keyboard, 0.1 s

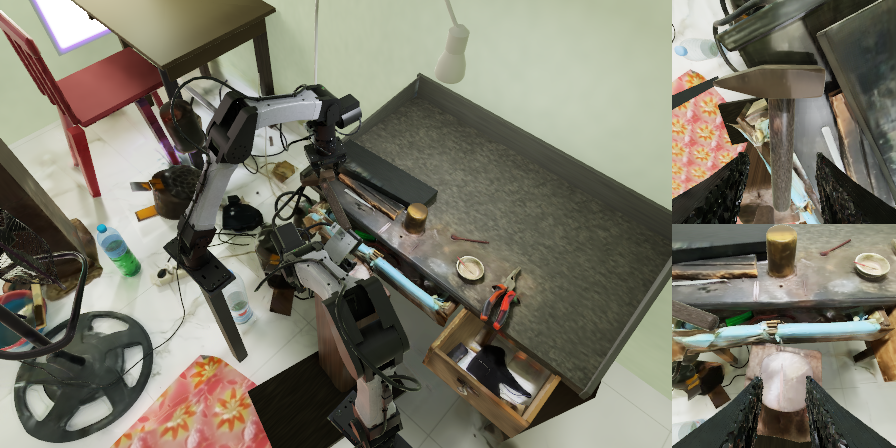R 30 950 581, 57 63 53, 68 0 -74, 34. L -24 981 894, 1 100 0, 93 -1 36, 51. Camera 1123, 0 81 59, 100 0 0

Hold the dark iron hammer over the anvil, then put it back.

L> r1
